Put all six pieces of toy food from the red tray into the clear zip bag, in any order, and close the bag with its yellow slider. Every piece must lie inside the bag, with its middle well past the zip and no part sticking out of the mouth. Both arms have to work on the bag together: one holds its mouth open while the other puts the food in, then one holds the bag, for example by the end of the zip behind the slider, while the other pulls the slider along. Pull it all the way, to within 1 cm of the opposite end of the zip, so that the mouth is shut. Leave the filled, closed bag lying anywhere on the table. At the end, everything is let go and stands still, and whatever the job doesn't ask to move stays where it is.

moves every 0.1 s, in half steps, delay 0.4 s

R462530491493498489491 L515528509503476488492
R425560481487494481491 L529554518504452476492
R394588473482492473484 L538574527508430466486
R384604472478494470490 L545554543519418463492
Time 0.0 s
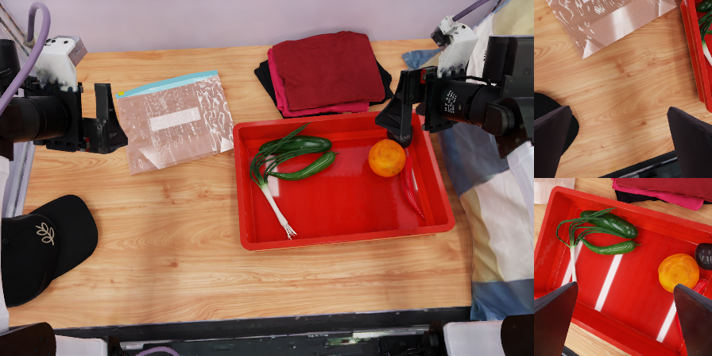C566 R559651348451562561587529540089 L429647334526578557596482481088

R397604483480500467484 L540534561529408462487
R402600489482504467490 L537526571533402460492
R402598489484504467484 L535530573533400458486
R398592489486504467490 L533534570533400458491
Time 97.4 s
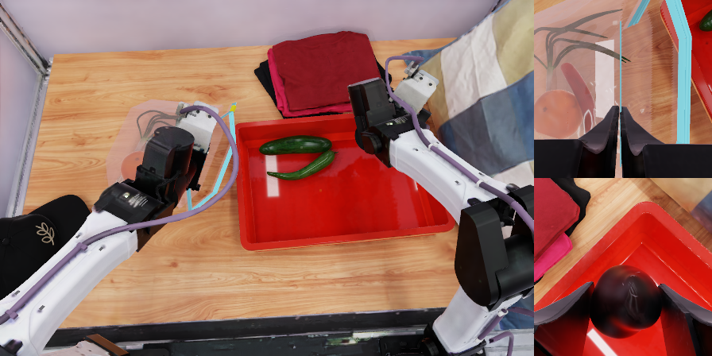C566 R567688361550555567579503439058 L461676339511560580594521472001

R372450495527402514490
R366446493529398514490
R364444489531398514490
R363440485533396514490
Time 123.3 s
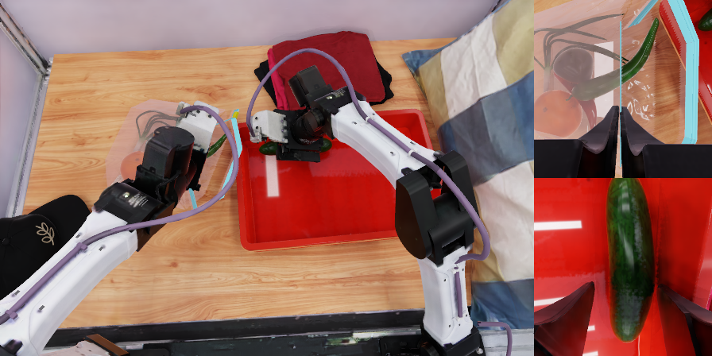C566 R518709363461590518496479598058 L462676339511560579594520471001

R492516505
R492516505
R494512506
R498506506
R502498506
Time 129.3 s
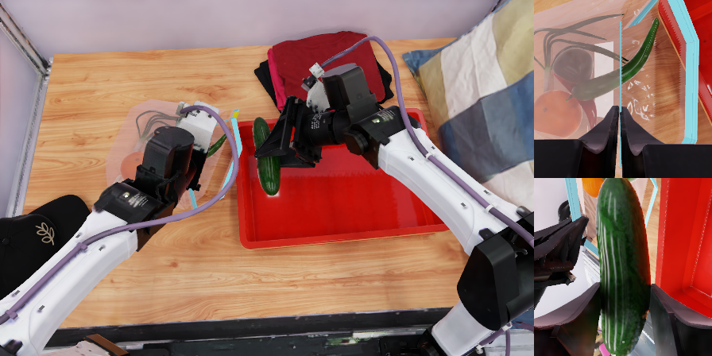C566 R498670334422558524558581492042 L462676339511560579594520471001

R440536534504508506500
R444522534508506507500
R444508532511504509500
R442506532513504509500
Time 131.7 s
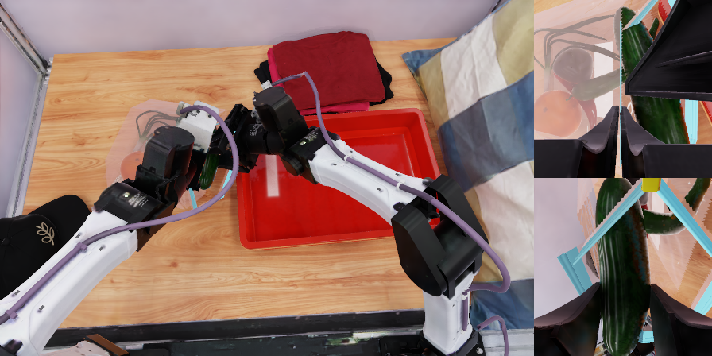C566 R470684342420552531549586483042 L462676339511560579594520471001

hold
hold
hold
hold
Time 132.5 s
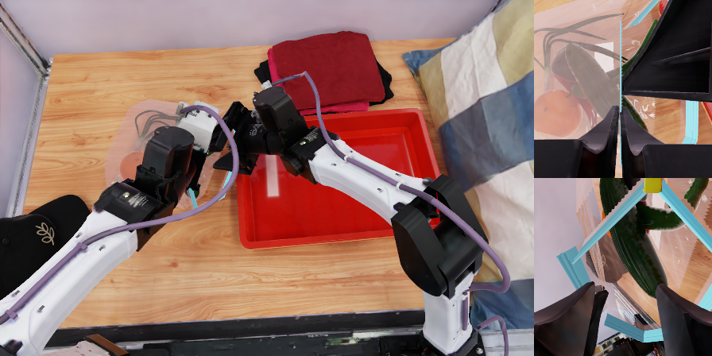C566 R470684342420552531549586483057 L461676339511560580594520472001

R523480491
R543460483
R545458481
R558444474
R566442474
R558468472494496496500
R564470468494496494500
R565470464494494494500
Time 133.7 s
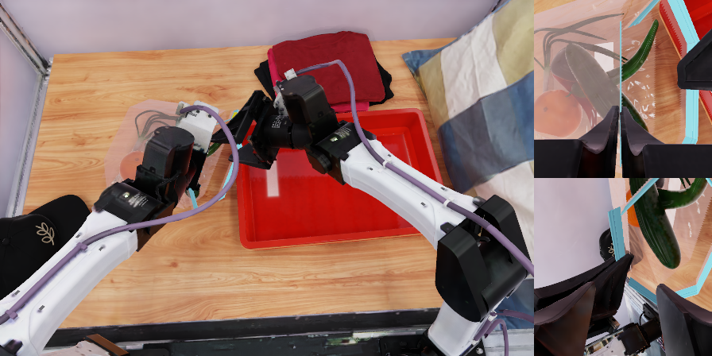C566 R482669338420549533547587484057 L461676339511560580594520472001

R511522483494494494500 L449444507500508498499
R511520485494494496500 L452436501500512498499
R511518485494496496500 L464444496500512496499
R509516487496496496500 L456438501500514496499
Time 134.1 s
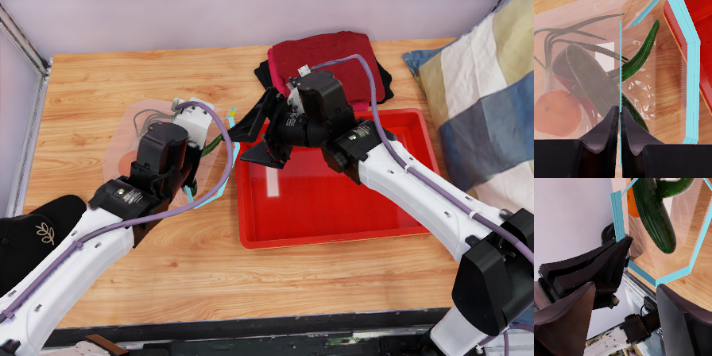C566 R486665337420549534547587484057 L457674341511560579594519473001

R507508492 L456442503500518496499
R504498496 L468452502498516498499
R502492500 L465458514502524504499
R502492502 L466468522503534510499
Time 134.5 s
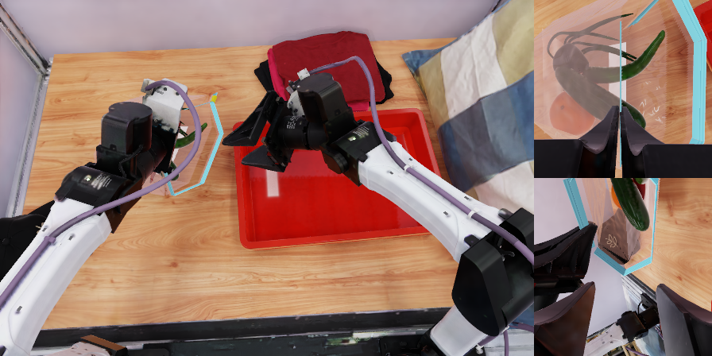C566 R487668335420552531549586482057 L449667344512560579594518472001

R502494502 L475482518501532508499
L464484530503534510499
L468488534503540512499
L478488531503536510499
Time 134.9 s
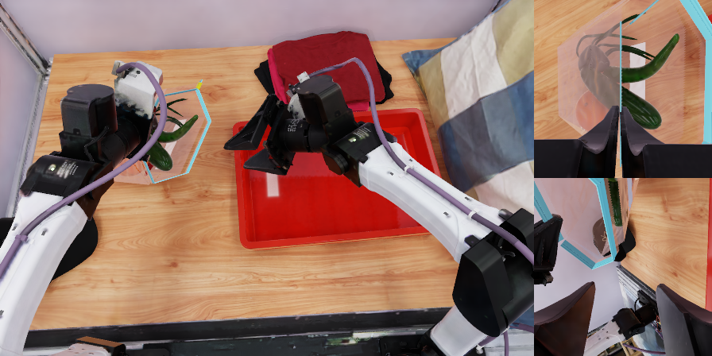C566 R487668335420552530549585483057 L442659347517558579592519466002

L469484538505538510499
L471484538505542512499
L480484533505536508499
R496504506514492499500 L475488540505536508499
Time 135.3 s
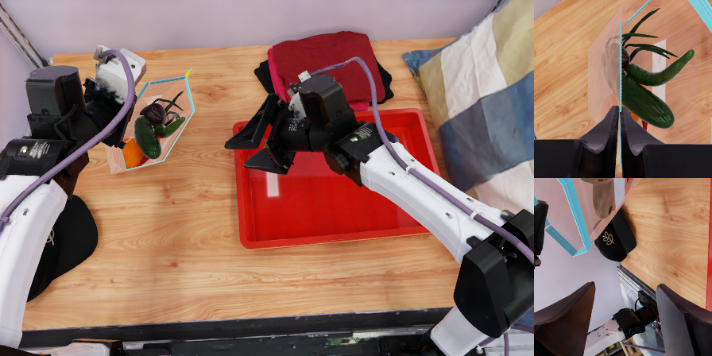C566 R487667335420552530549585483057 L432656354523558578586526456002

R493508510528486498500 L479494545505540508499
R493508510528486498500 L489494537506534504499
R491510515536482496500 L485498547506534504499
R491514517542480497500 L487502547506536504499
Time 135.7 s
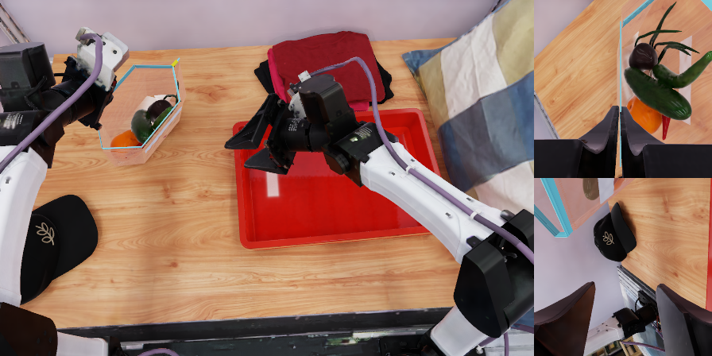C566 R487667335420552530550586486057 L426653361530557576578531446002

R489514515536482498500 L493496542506532502499
R489520517538480497494 L487502547506532502499
R487522519542478495494 L487506547504534502499
R489524517534482496495 L493502540504532500499
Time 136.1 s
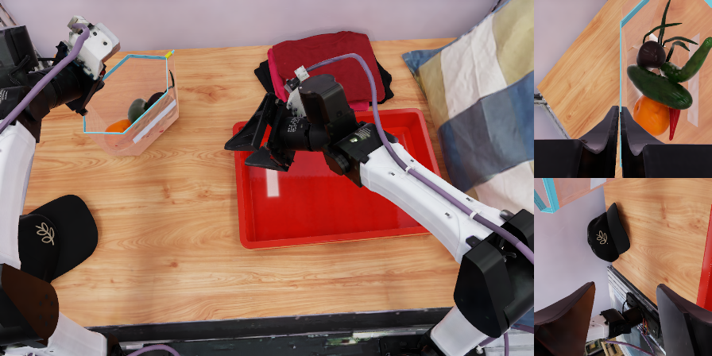C566 R487667336419549532551586500057 L422653370536556574571536439002

R487530519538480495500 L489508545504534500499
R487538521540478495500 L489516541502536500499
R484540523549474493500 L491520542504538500499
R484540525551472493500 L494540532500538498499
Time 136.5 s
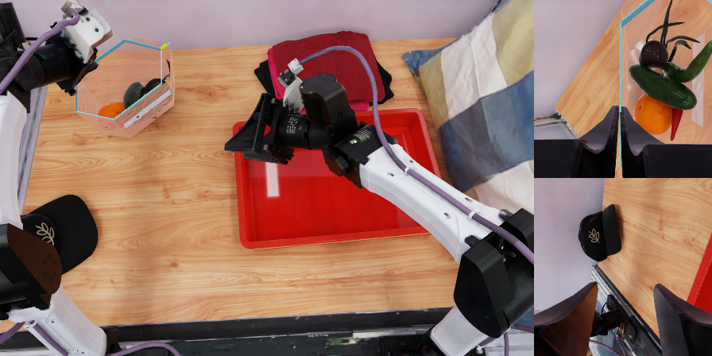C566 R487667338416543533551583523051 L416653382543554572561542433002

R484538525555472494494 L509558491492536493499
R484536525557470494494 L519558463487536491499
R486536525557470494493 L527552430481532487499
R486534523557470494500 L528538414481530485499
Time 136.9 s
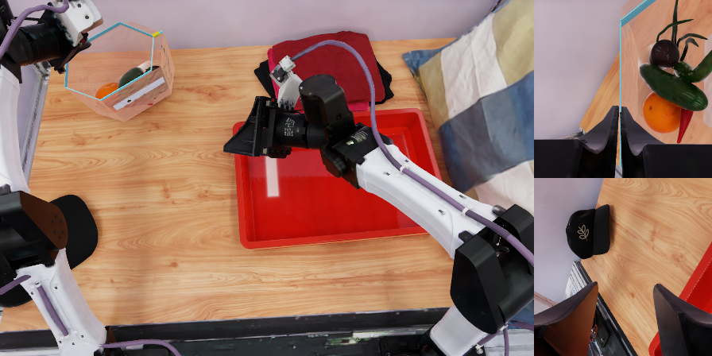C566 R486669340413538532549574546050 L412654392550552569550548428002

R486536523557472494500 L527536402477526482499
R486536523557472494500 L523516393479524483499
R484536523557470494500 L521518389475520484499
R484538523557470494500 L519522389473518484499
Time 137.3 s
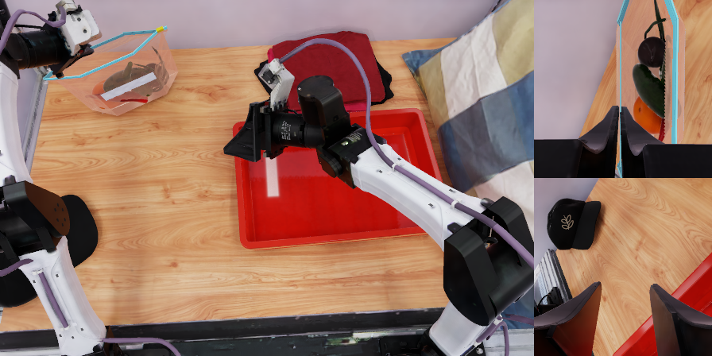C566 R484671343410533529544560567043 L413662389558554561541545421002

R486536523557470494494 L522524387471516484499
R486532523557470494494 L521524389471514484499
R484528523557470494493 L521526389469512482499
R484526523558470496500 L521524391469508482499
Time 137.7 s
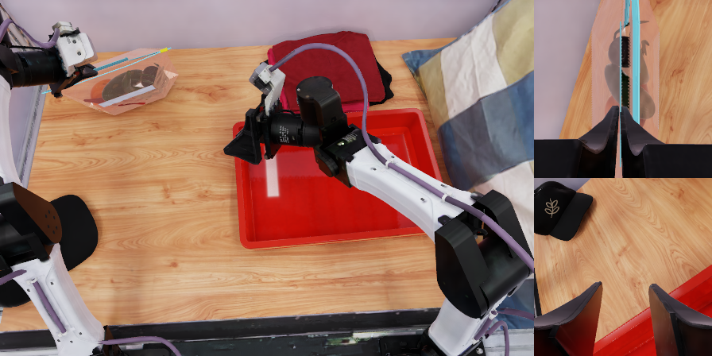C566 R483673346407528524534536587042 L414665377566556551535537414002

R482524525558470496500 L523526395469506482499
R482518527560470498500 L525524397471506480499
R480514529560470498500 L525522403473504482499
R480512529560470498500 L522524405475502482499
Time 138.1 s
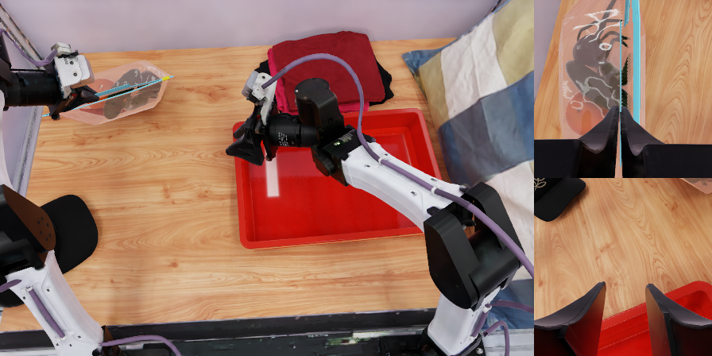C566 R483677347406527519524516596035 L415671367569559542532527409002

R480512527560470498494 L522526413475502482499
R482514525556472498494 L521522421477500482499
R485516521542478497500 L518510439481500485499
R485518521542478497500 L517510449479500483499
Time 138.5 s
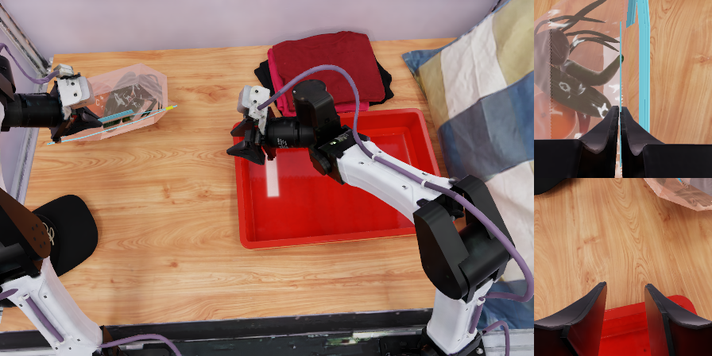C566 R481679350404525513510489599035 L416678357572561534531515406002

R487520519540478497500 L517504457479500485499
R489524515532480496500 L517506459477500484499
R491528513528480494495 L516512465473500482499
R491528511524482494495 L516516469469498482499
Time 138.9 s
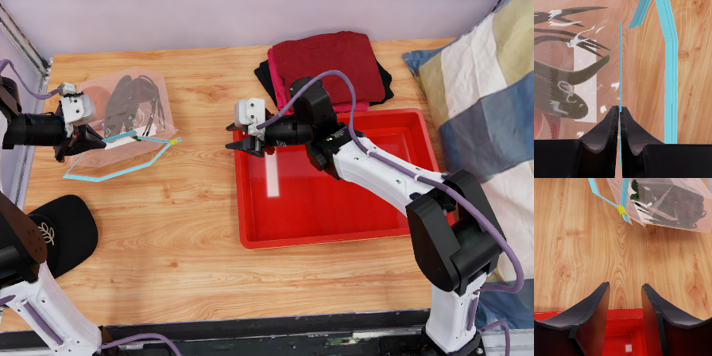C566 R479678353403523507498463593029 L416684351574561529532507405002

R489528511524482494500 L514522473467498480499
R491530509520484495500 L516520471467498482499
R489534511526482494500 L516514467471498482499
R489536513532478494500 L518506465475498484499
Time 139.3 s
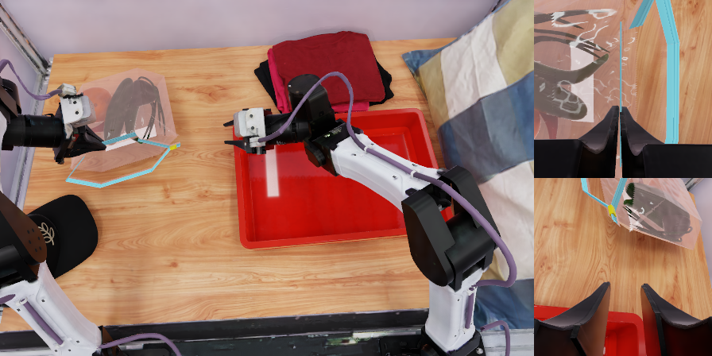C566 R479678354403524503490448585025 L416685351575561527531503405001

R489534511528482494500 L519504463477498484499
R491530507516486495500 L519504463477498484499
R496528502504492496500 L519504463477498484499
R494524502498494498500 L519502463477498484499
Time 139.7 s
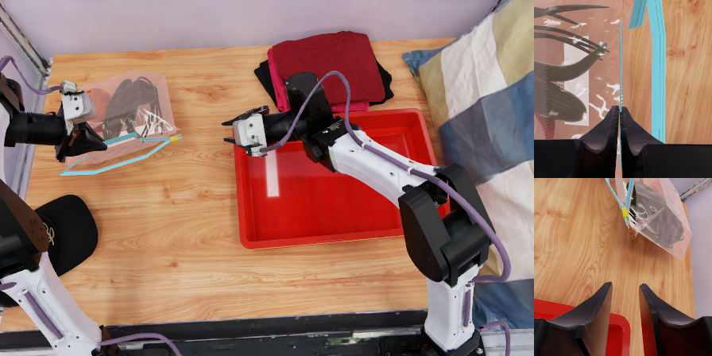C566 R478679356403525500483435574025 L416686351575561525531500405001

R496524502496496498500 L518502465477498486499
R496524502494496498500 L518500469479496487500
R496524502494498498500 L516500471481496489500
R498516500494498498500 L514500475483496491500
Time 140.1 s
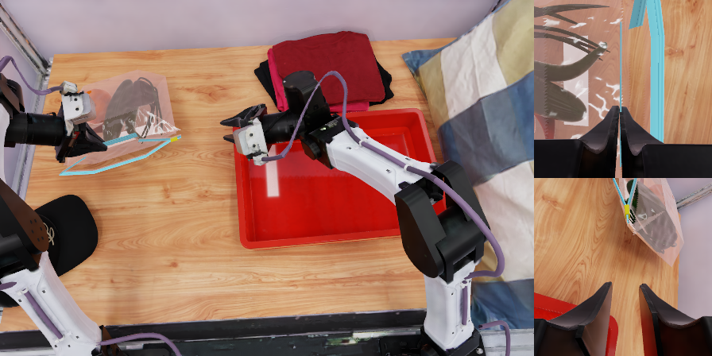C566 R477680356404526498479430569025 L416687351576561523530499405001

R498506500 L512502477484498493500
L509504481486498495500
R500494500 L505506486488498497500
L503506490492498499500
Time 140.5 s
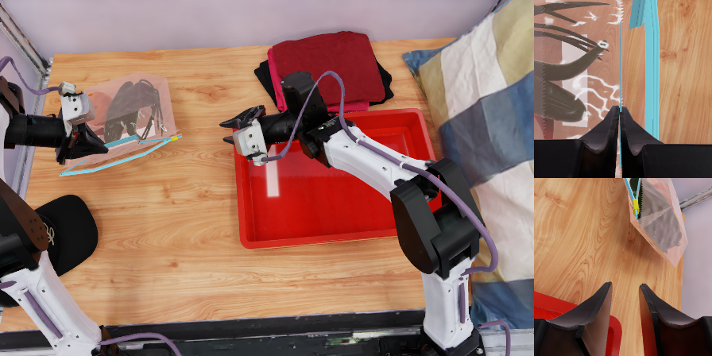C566 R477683356404528496478432570025 L417686349578559522531495405001

L503508490492498499500
L503508492492500499500
L501506492494500500499
L500504494
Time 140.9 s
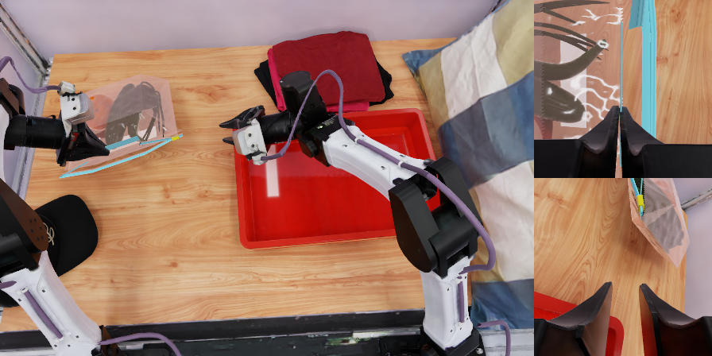C566 R477683356404527496477432570025 L418686348579558521531492405001

L500504494
L500504494
L500504494
L500504494
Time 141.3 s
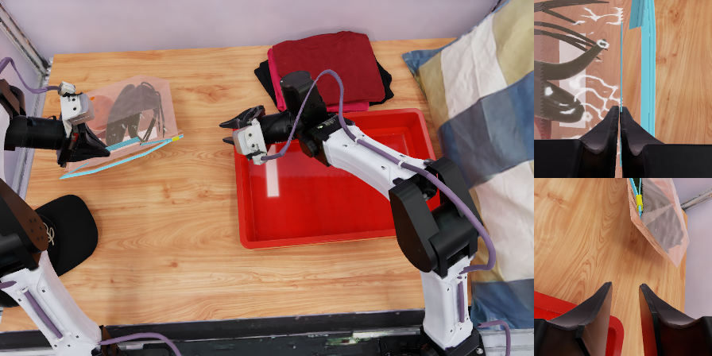C566 R477683356404527496477432570025 L418687348579557521531491405002

L500504494
L500504494
L500504494
L500502494
L500502494
L500502494
L500502494
R482500501 L500502494
R462500501 L500502496
R450498503 L500502496
R441498506 L500500494
R446502504 L500500496
R462506505 L500500496
R469506510498506498500 L500500496
R473506512498508498500 L500500496
R469504512498506498500 L500500496
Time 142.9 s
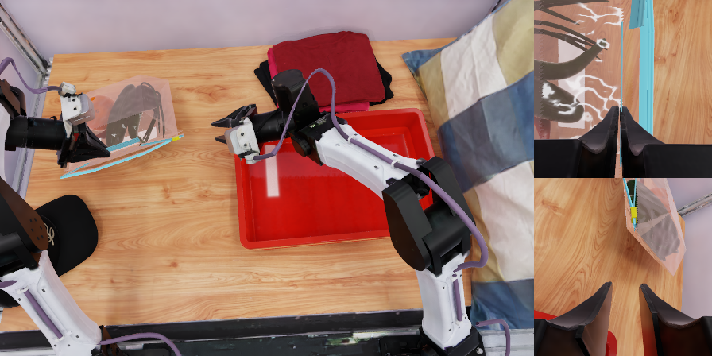C566 R470682356404527494477431569025 L418687348579557520531490406002

R465504508 L500500496
R465502508 L500500496
R468504506 L500500496
R474506506498506498500 L500500496
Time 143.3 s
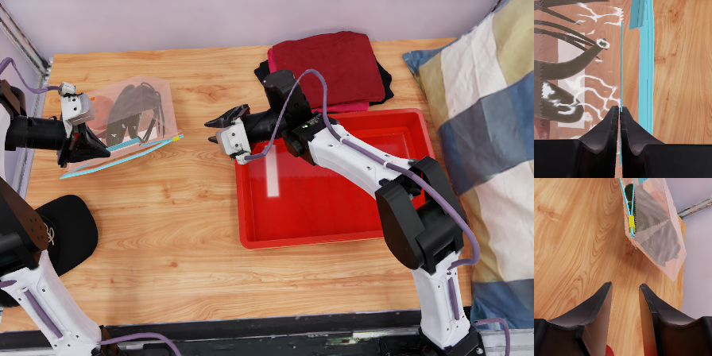C566 R468682357404527495477432569025 L418687348579557520531490406002

R480508507498506498500 L500500496
R484508507498506498500 L500498496
R485506507 L500500496
R485504507 L502498496
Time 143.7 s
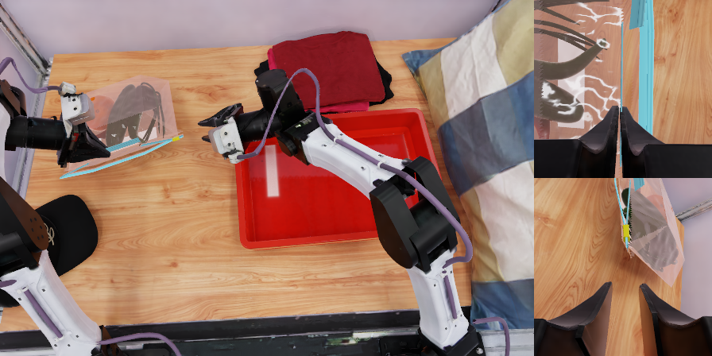C566 R465682357404527494477431569025 L418687348579557520531490406002

R485504507 L502498496
R488504505 L502498496
R492502503 L502498496
R498498502 L502498496
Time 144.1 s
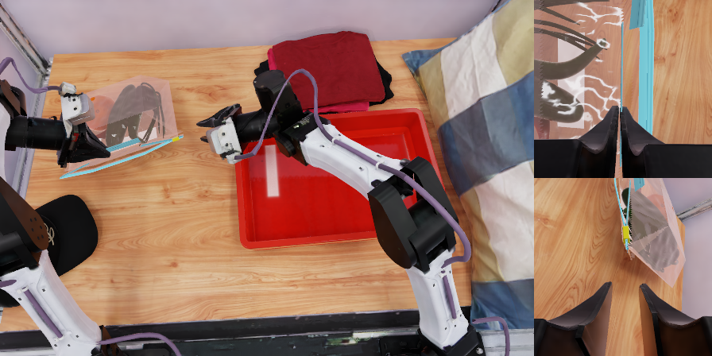C566 R465682357404527495477432569025 L418687348579558520531490406002

R500496504 L502498496
R500494502
R500494502 L502498496
hold
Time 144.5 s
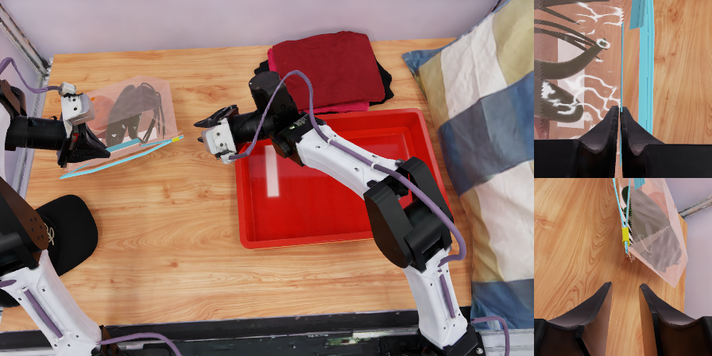C566 R463683357404528496478433570025 L418687348579558520531490406002

hold
hold
R492500499
R482502497
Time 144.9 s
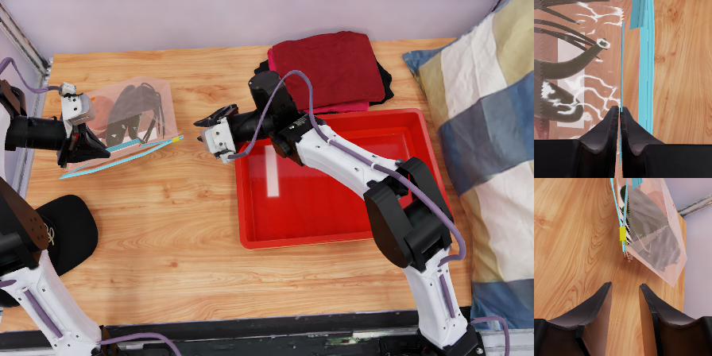C566 R463683358404528497478432570025 L418687347579558520531490406002

R474506496
R468512492
R470514492
R474512494
R480506499
R482504501
R482504499
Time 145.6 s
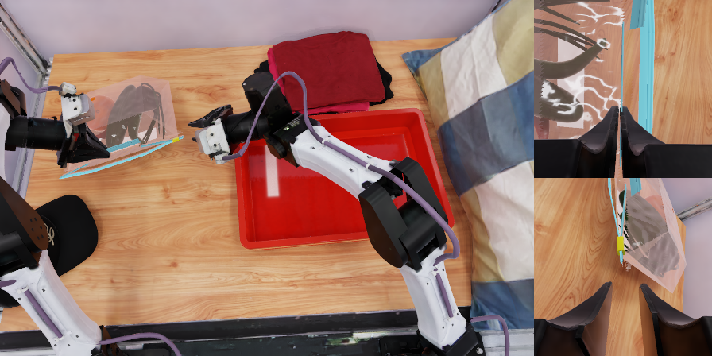C566 R459684357404528496477432570025 L418687347579558520531490406002

R480506499
R484506497
R488504499
R494502500
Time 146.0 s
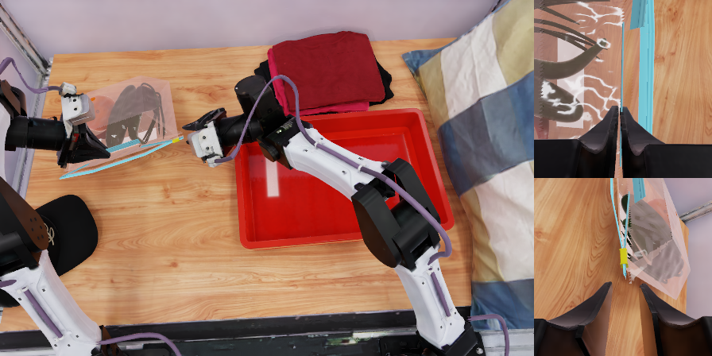C566 R457684356404528496478432570025 L418687347579558520531489406002

hold
hold
hold
hold
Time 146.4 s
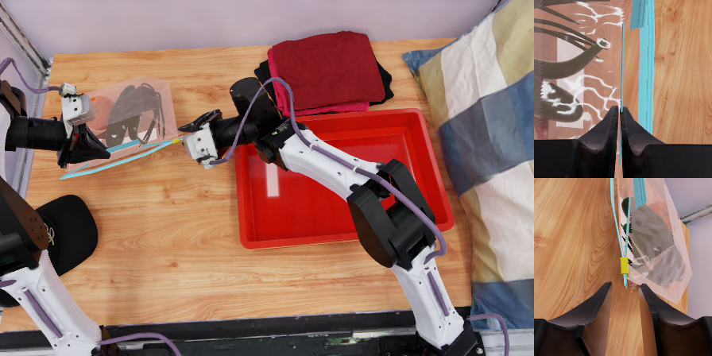C566 R455685356404528496478432570025 L418687347579558520531489406002

hold
hold
hold
hold
hold
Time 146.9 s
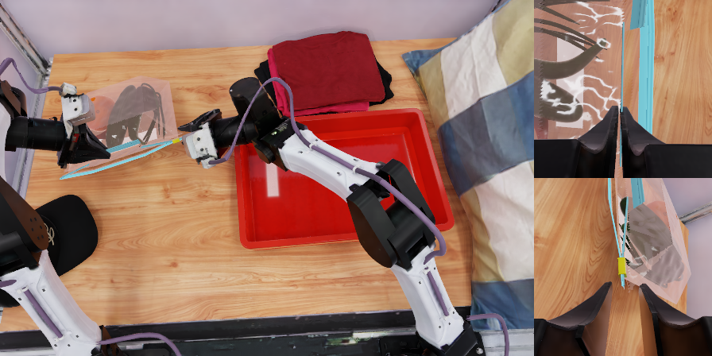C566 R455685356404528497478432570025 L418687347579558520531489406002

hold
R500500500500500500476
R500500500500500500476
R500500500500500500486
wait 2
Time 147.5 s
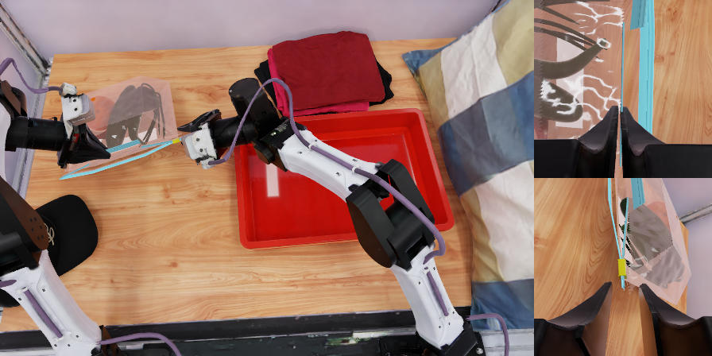C566 R454685356404528497478432570015 L418687347579558520531489406002

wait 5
L500498498500500500519
L500498498500500500519
L500498500500500500516
L495502512508502503500
L495502514510502503500
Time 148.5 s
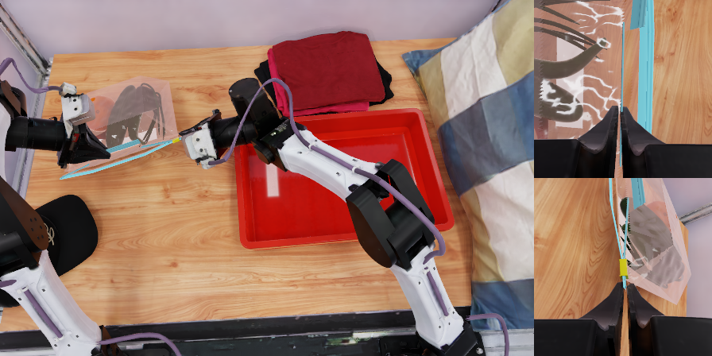C566 R454685356404528497478432570002 L418687347579558520532488406003

L495502512510502503500
L495502512510502503500
L495502512510502503500
L495502512510502503500
